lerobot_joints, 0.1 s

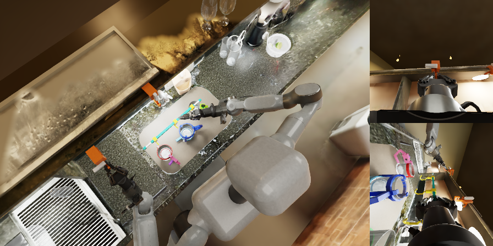R joints 7 12 -78 114 -33 16 33, 423 -60 210, 44 90 1, 0 -1 100, 12. L joints -83 34 145 -125 -15 -40 -45, 420 343 379, 75 3 66, 8 -100 -5, 10. Camera 132 133 1272, 23 -18 -96, -62 -79 0
{"right_j1.pos": 7.1, "right_j2.pos": 11.9, "right_j3.pos": -78.1, "right_j4.pos": 114.2, "right_j5.pos": -33.0, "right_j6.pos": 16.1, "right_j7.pos": 33.4, "right_grip.pos": 13, "left_j1.pos": -83.2, "left_j2.pos": 33.8, "left_j3.pos": 144.9, "left_j4.pos": -125.0, "left_j5.pos": -14.7, "left_j6.pos": -39.6, "left_j7.pos": -45.0, "left_grip.pos": 11}

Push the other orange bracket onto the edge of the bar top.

{"right_j1.pos": 7.1, "right_j2.pos": 11.9, "right_j3.pos": -78.1, "right_j4.pos": 114.2, "right_j5.pos": -33.0, "right_j6.pos": 16.1, "right_j7.pos": 33.4, "right_grip.pos": 0, "left_j1.pos": -87.3, "left_j2.pos": 37.9, "left_j3.pos": 146.6, "left_j4.pos": -124.4, "left_j5.pos": -16.1, "left_j6.pos": -39.2, "left_j7.pos": -41.8, "left_grip.pos": 0}
